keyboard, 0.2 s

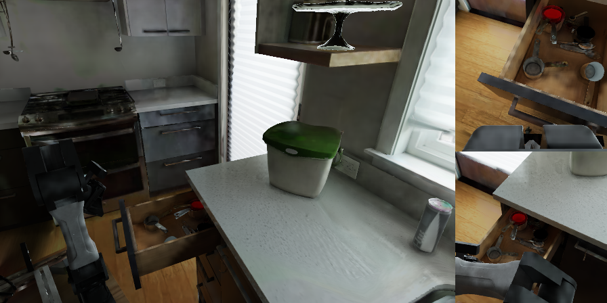R -435 597 725, 47 75 47, 71 -1 -71, 0. Camera 603, 0 44 90, 100 -1 0

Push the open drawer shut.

> a12 f26 w1 i2 l1
